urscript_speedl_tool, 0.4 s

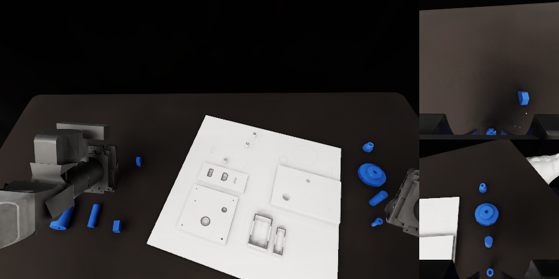R 357 466 169, 28 69 66, 92 0 -38, 29. L -243 537 285, 6 69 72, 100 0 -9, 33. Camera 559, 0 80 59, 100 1 0

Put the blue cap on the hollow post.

speedl(in_tool([-0.013, -0.003, 0.064, -0.01, -0.02, 0.00]), a=5) # right
rq_move(133) # right
speedl(in_tool([0.000, 0.000, 0.000, 0.00, 0.00, 0.00]), a=5) # left
rq_move(141) # left
